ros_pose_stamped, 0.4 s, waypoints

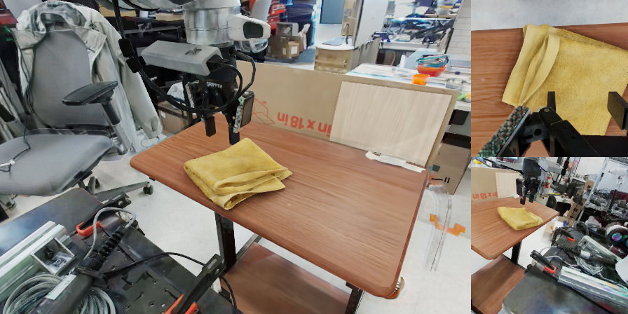R 514 13 107, -3 -1 -100, -4 100 -1, 58. Camera 191 -323 349, 61 58 -53, 66 -75 -6
pose: {position: {x: 0.5136, y: 0.0125, z: 0.1073}, orientation: {x: 0.018, y: -1.000, z: 0.003, w: 0.017}}
gripper: {position: 0.0582}

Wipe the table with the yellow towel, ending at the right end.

pose: {position: {x: 0.5328, y: 0.0033, z: 0.0870}, orientation: {x: 0.018, y: -1.000, z: 0.001, w: 0.011}}
gripper: {position: 0.0524}
